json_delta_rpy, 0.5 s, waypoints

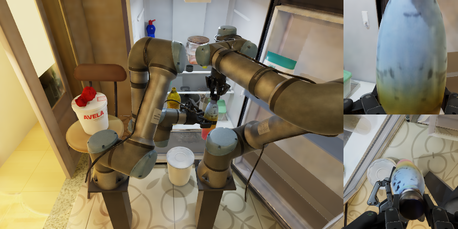R 273 -254 354, 0 1 -100, -82 -58 -1, 33. L 273 -261 216, 25 -93 -26, -96 -26 0, 68. Camera -567 -10 878, 80 -3 -60, -3 -100 2

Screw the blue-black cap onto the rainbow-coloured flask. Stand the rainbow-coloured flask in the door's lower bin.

{"right": {"position": {"x": 0.6, "y": 0.0, "z": 0.1}, "rotation": {"roll": -0.3, "pitch": 0.1, "yaw": -15.6}, "grip": 0.00}, "left": {"position": {"x": -0.3, "y": 0.0, "z": 0.6}, "rotation": {"roll": 0.0, "pitch": -0.2, "yaw": 0.1}, "grip": 0.32}}
